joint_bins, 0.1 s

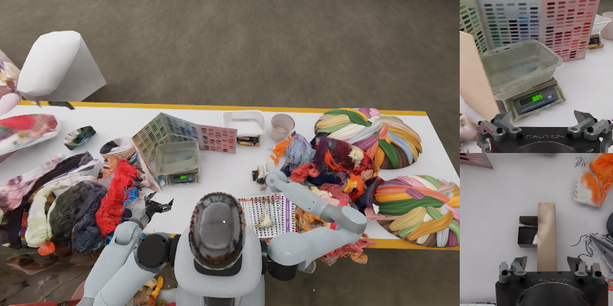R joints -8 32 -48 107 110 -36 49, 475 -217 75, 37 6 -93, 17 -99 0, 66. L joints 133 -52 -69 -136 -44 16 10, 301 316 205, 78 -24 -57, -29 -96 0, 101. Camera -94 -24 1378, 50 2 -87, 6 -100 2

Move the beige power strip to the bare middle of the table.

135 129 118 125 128 133 124 165 128 128 128 128 128 128 128 255
